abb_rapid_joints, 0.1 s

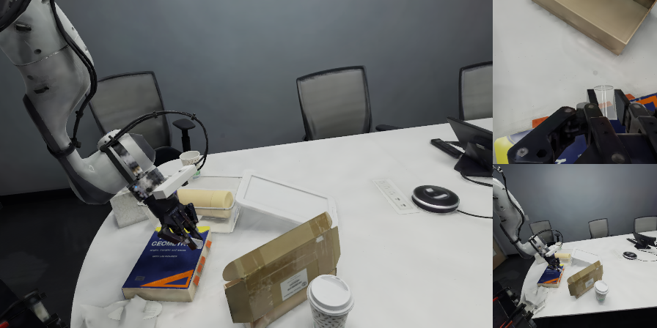R joints 6 39 -2 -121 -67 142 -36, 532 -44 112, 9 -56 -82, -98 -18 1, 24. Camera 124 -535 637, 72 52 -45, 54 -83 -10
MoveAbsJ [5.8,39.0,-1.5,-121.1,-66.9,142.3,-36.0], vmax, fine, tool0;
g_MoveTo 24.2;

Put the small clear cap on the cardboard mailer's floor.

MoveAbsJ [-1.1,43.0,-2.4,-112.8,-55.5,138.6,-39.4], vmax, fine, tool0;
g_MoveTo 0.0;
